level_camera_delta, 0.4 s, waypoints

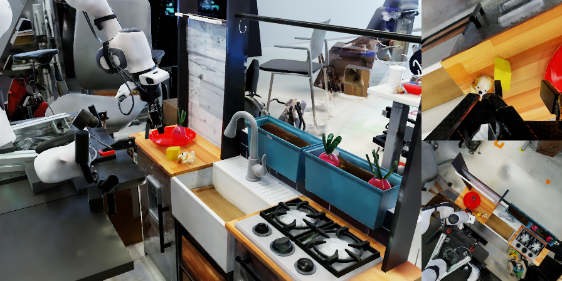R -172 519 1316, 24 97 1, -9 2 100, 49. Camera 735, 0 39 92, 100 0 0

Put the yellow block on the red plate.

R505497491502500500499
